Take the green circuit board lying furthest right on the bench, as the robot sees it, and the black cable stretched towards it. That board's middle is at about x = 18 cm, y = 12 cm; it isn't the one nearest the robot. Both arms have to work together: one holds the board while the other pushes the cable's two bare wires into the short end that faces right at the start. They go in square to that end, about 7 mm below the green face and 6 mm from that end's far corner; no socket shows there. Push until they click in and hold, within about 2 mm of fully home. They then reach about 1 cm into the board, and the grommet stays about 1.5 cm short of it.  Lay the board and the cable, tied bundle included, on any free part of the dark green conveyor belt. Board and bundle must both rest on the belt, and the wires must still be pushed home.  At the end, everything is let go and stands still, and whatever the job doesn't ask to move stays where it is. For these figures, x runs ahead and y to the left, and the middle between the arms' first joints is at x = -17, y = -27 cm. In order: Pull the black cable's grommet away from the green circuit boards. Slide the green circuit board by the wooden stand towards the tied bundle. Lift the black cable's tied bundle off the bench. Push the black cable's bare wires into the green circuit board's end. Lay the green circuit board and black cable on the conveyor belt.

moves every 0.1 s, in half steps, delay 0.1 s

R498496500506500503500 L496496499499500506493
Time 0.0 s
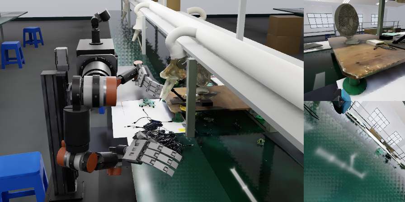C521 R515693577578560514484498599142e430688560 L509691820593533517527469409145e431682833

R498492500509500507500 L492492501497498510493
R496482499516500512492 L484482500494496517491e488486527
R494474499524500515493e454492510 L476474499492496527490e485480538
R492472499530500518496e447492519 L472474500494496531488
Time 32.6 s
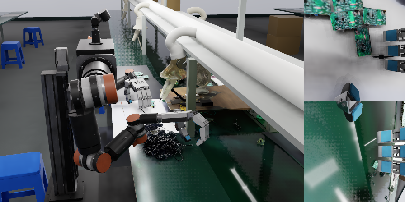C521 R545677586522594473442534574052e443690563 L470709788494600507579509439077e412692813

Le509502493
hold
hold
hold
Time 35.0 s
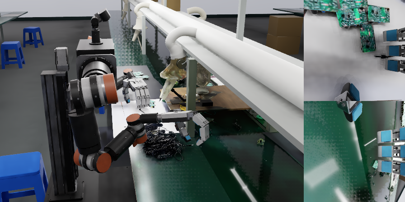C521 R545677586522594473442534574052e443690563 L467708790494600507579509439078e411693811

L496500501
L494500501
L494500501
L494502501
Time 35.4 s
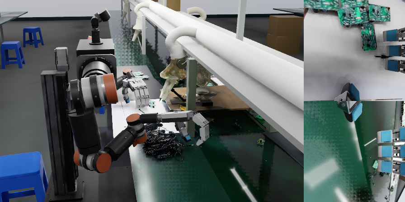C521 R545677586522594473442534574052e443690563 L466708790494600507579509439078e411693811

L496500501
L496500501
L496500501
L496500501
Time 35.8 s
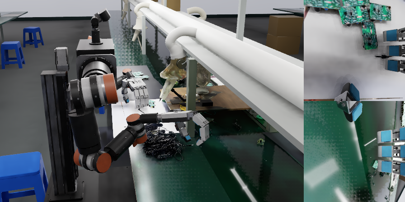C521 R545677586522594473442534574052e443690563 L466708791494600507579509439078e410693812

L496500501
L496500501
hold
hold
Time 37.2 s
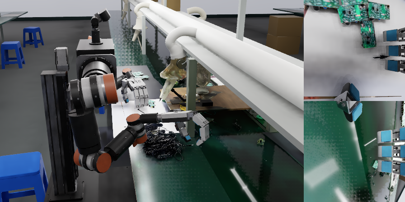C521 R545677586522594473442534574052e443690563 L465708790494600507579509439077e410693811

L501498492
L501498494500496500500
L501498494
L501500494
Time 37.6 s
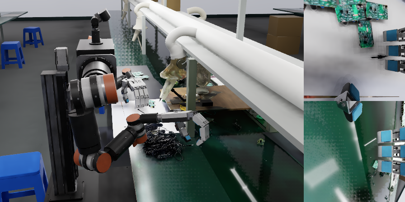C521 R545677586522594473442534574052e443690563 L465707788494600507579509440077e410693810

L501500494500498502500
L501500496
L501500496500496500500
L501500494
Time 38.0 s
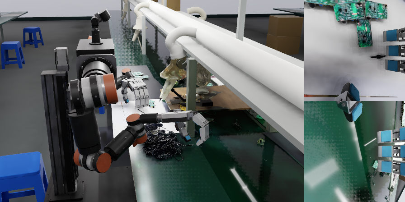C521 R545677586522594473442534574052e443690563 L466707787493600507580510441077e409693808

L499500494500496500500
L499500496
L501502496500496500500
Le508502485
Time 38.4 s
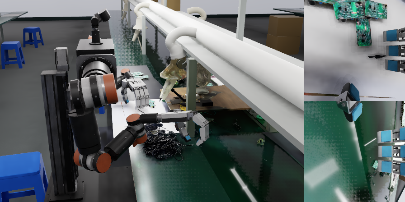C521 R545677586522594473442534574052e443690563 L466707786493600507582510444077e408694807

L498500498e508502483
L501500496500498500500
L501500496
L500500498
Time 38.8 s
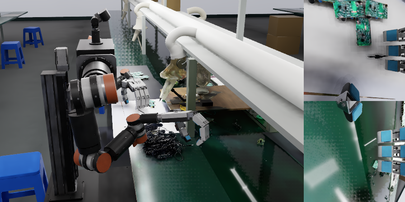C521 R545677586522594473442534574052e443690563 L466708786493600507583510445077e409694804

hold
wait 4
L502502502
hold
L502502502
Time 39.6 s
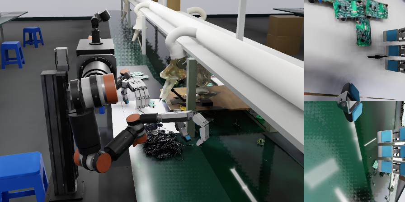C521 R545677586522594473442534574052e443690563 L466708786493600507583510445077e409694804

L501502504
hold
L500502500
hold
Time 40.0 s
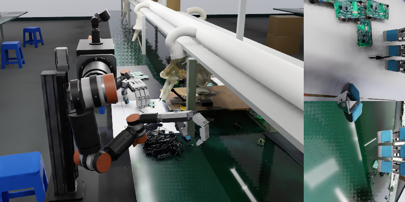C521 R545677586522594473442534574052e443690563 L466708786493599507583510445077e409694804

L500502500
L500504500
hold
L500502500
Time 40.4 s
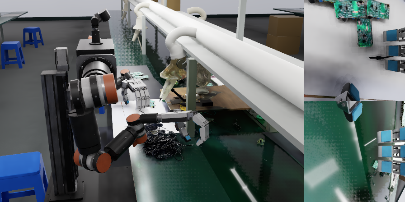C521 R545677586522594473442534574052e443690563 L466709786493599507583510445077e409694804

L500504500
hold
L500502500
L500504500
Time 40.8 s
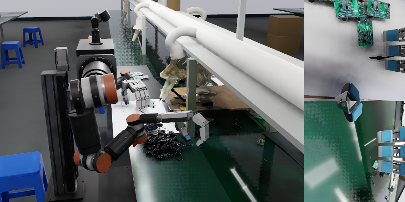C521 R545677586522594473442534574052e443690563 L466709786493599507583510445077e409694804

L500504500
hold
L500504500
L500504500
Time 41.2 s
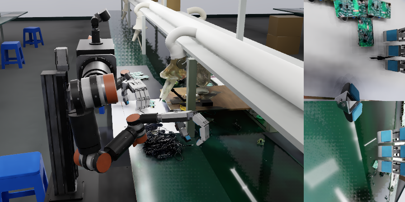C521 R545677586522594473442534574052e443690563 L466710786493600507583510445077e409694804

L500500500
hold
L500498500
L502498500
hold
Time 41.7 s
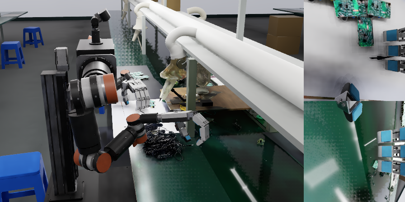C521 R545677586522594473442534574052e443690563 L466710786493600507583510445077e409694804

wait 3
L498500502
L495500503
hold
L498500502
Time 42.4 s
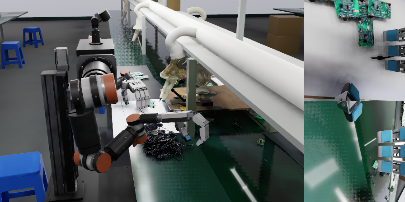C521 R545677586522594473442534574052e443690563 L466709786493600507583510445077e409694804

L497500504
L495500503
L495500503
L495500503
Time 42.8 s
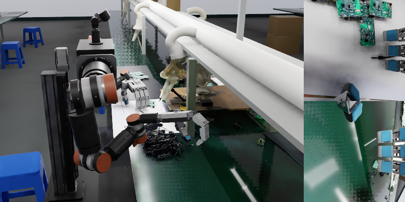C521 R545677586522594473442534574052e443690563 L465709787493600507583510445077e408694804

L495500503
hold
L498500502
L495500503
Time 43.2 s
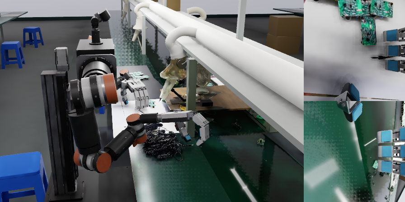C521 R545677586522594473442534574053e443690563 L465709787493599507583510445077e408694805

L495500503500498498500
L495500503
L495500503
L496500501
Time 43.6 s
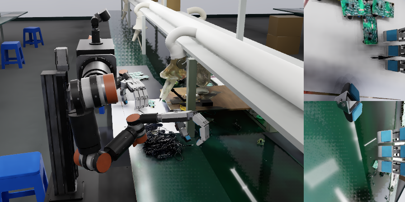C521 R545677586522594473442534574053e443690563 L464709788493600507583509446077e407694805

L496500501
L495500503
L495500503
L495500503
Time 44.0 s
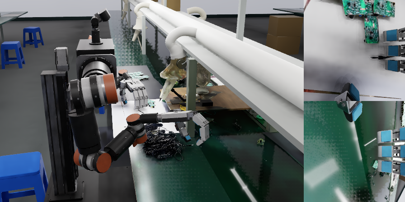C521 R545677586522594473442534574053e443690563 L463709788493600507583509446077e406694805

L496500501
L496500501
L495500503
L495500503
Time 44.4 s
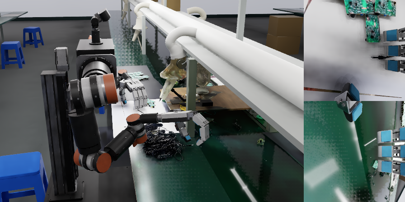C521 R545677586522594473442534574053e443690563 L462709789493600507583509446077e405694805

L496500501
L496500501
L495500503
L495500503
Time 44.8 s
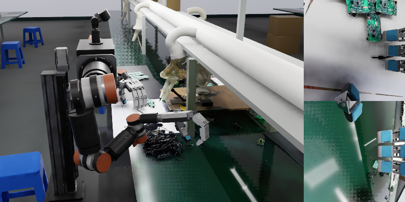C521 R545677586522594473442534574053e443690563 L461709789493600507583509446077e405694805

L496500501
L496500501
L496500501
L496500501
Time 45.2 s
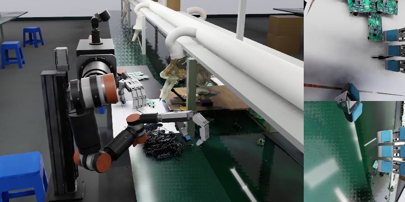C521 R545677586522594473442534574053e443690563 L461709790493600507583509446077e404694805

L496500501e489498509
L496500501e487498508
L494500503
L495500503
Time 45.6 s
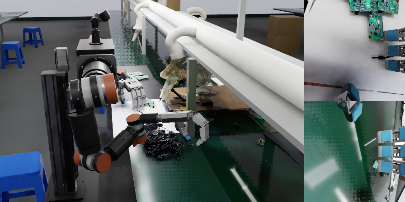C521 R545677586522594473442534574053e443690563 L460709790493600507583509446077e402693806

L496500501
L494500501
L494500501
L496500501
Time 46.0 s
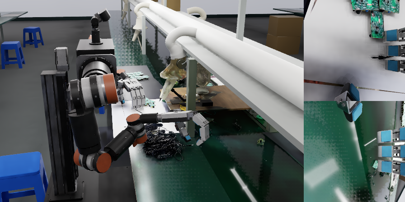C521 R545677586522594473442534574053e443690563 L459709790493600507583509446077e402693807

L496500501
L496500501500498500500
L495500503
L496500501
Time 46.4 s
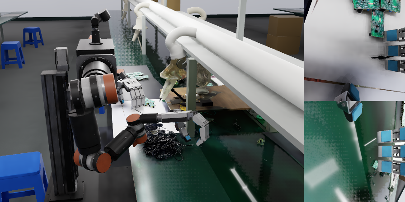C521 R545677586522594473442534574053e443690563 L458709791493600507584509446077e401693806

L496500501
L496500501
L496500501
L496500501
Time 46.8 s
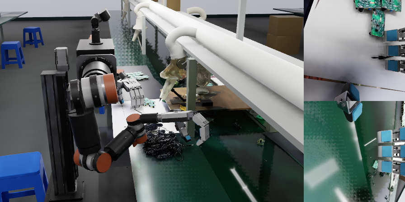C521 R545677586522594473442534574053e443690563 L457709791493600507584509446077e400693806

L496500501e487496508
L494500501e485496508
L492500503
L495500503
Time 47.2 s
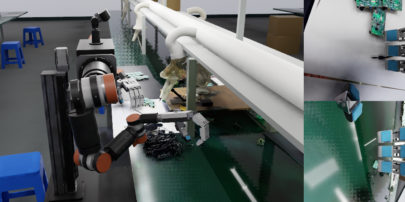C521 R545677586522594473442534574053e443690563 L456709791493600507584509446077e398693807

L496500501
L496500501
hold
L496500501
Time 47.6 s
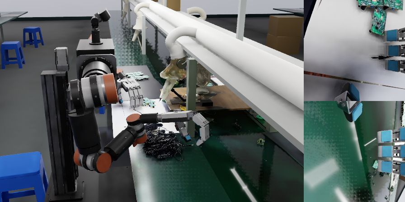C521 R545677586522594473442534574053e443690563 L455709792493600507584509446078e397692808

L496500501
L496500501500498500500
L494500501
hold
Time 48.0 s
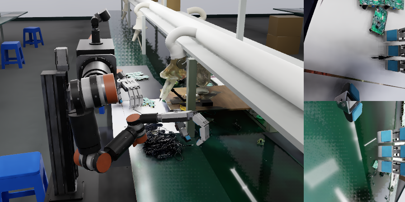C521 R545677586522594473442534574053e443690563 L454709792493600507584509447078e397692807

hold
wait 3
L496500499
L492500499
L488500498
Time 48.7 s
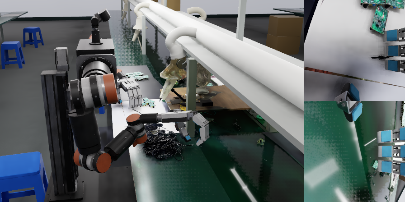C521 R545677586522594473442534574053e443690563 L453709792493600507584509447078e396692807

L484498500
L484498502
L483500504500498502500
L483500506e471492508
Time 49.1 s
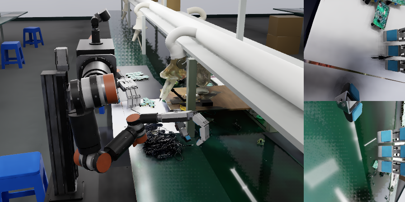C521 R545677586522594473442534574053e443690563 L450709792493600507584509447078e393692807

L481500505e468490510
L483502504
L487502504
L485500508500498500500
